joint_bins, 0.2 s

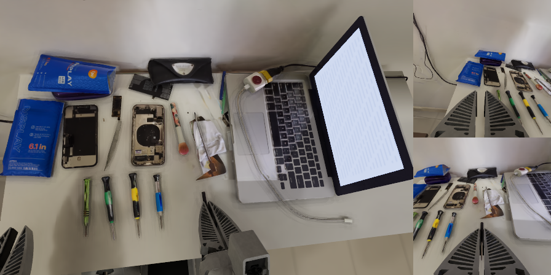R joints -119 1 -19 -153 10 -70 -21, 407 -86 46, 73 12 -67, 7 -99 -10, 5. L joints 143 4 -10 -154 -21 34 0, 387 240 95, 88 -8 -46, 1 -98 17, 17. Camera 369 -2 609, 32 -16 -93, -10 -99 13

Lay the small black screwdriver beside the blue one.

139 134 123 145 130 135 130 4 128 128 128 128 128 128 128 38
